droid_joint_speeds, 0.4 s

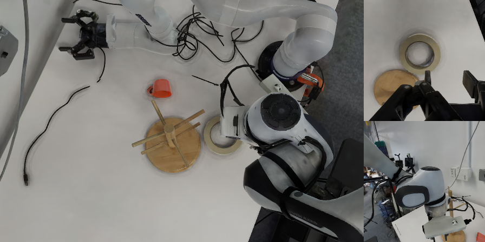R joints 4 7 -23 -137 7 144 -87, 476 -165 187, 2 2 -100, -89 46 -1, 50. Camera 573 24 1252, 6 -15 -99, -92 -40 0

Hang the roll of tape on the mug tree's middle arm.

[-0.04, 0.31, 0.09, 0.03, 0.16, 0.23, -0.36, 0.42]
